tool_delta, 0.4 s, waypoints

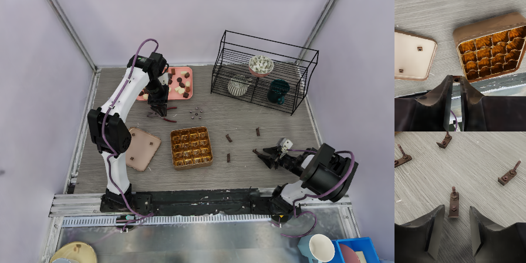R 286 911 351, -74 24 63, 65 0 76, 35. L -148 768 480, 17 99 3, 98 -17 -6, 12. Camera 939, -1 89 45, 100 1 0

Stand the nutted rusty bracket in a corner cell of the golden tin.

R490496505500499500501 L501500500500500500488
